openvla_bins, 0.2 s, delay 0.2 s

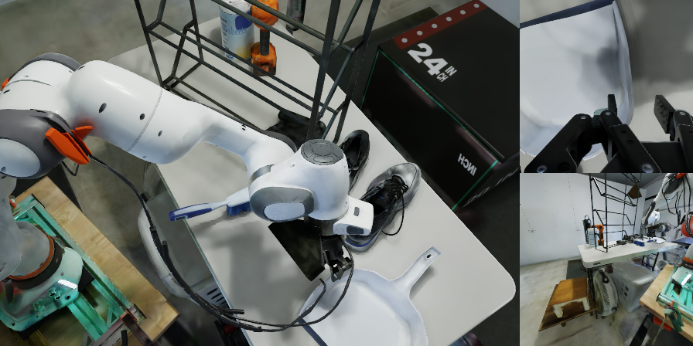R 155 214 896, 15 73 66, -48 -53 70, 44. Camera 947, 0 -51 -86

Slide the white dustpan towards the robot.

128 131 131 128 128 128 128
